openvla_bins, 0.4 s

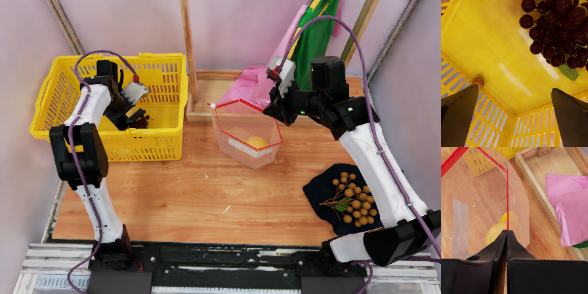R 120 -97 797, -73 -16 66, 51 -77 37, 1. L -362 -95 1065, -4 18 98, 69 72 -10, 89. Camera 971, -1 -51 -86

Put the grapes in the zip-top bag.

128 128 128 128 128 128 0 147 117 135 137 144 82 255
